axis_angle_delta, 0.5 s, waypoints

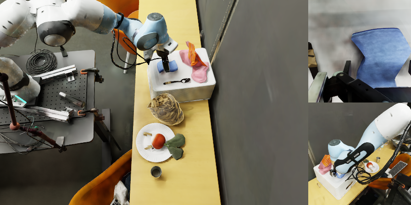R 752 150 167, 19 -7 -98, -3 100 -8, 89. Camera 638 -597 1190, 2 45 -89, 100 -6 0

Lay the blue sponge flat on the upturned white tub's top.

position: 0.9 0.6 0.2; rotation: 0.65 -0.66 0.39 1.1; gripper: 8.9
